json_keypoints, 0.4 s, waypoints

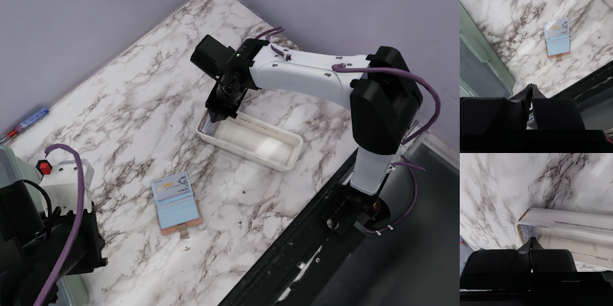R 401 -206 68, 26 3 -97, -91 -32 -26, 0. L 320 152 243, 32 -26 -91, -64 -77 -1, 0. Camera 149 3 752, 21 -22 -95, -72 -69 0
{"right": {"points": [370.0, -209.4, 184.3, 410.2, -202.4, 71.0, 392.0, -208.7, 65.9]}, "left": {"points": [281.1, 183.9, 352.4, 313.5, 144.7, 243.2, 326.3, 160.1, 243.3]}}

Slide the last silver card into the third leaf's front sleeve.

{"right": {"points": [347.7, -215.9, 182.3, 384.7, -209.2, 67.9, 366.3, -215.7, 63.3]}, "left": {"points": [281.1, 183.9, 352.4, 313.5, 144.7, 243.2, 326.4, 160.2, 243.4]}}
